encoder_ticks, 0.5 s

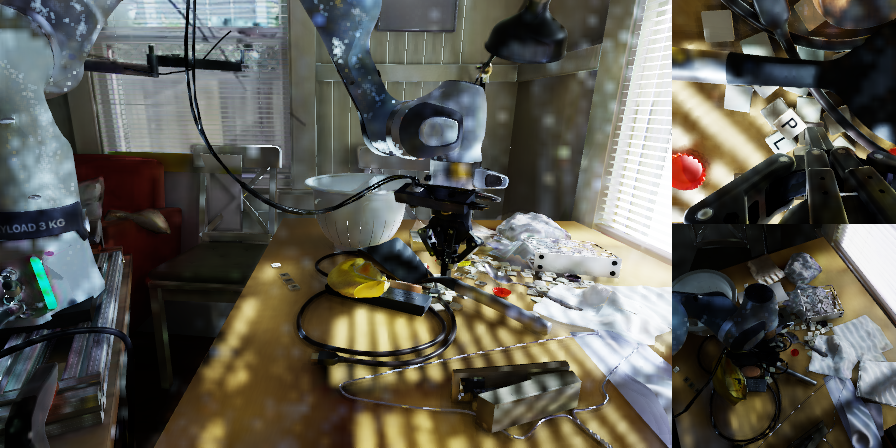R joints -16 43 7 -101 -9 144 -24, 646 -106 19, 0 -1 -100, -36 93 0, 2. Camera 151 -671 315, 40 88 -27, 91 -42 1
1865,2541,2128,900,1946,3691,1778,2

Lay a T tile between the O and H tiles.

1867,2573,2129,927,1948,3694,1778,2
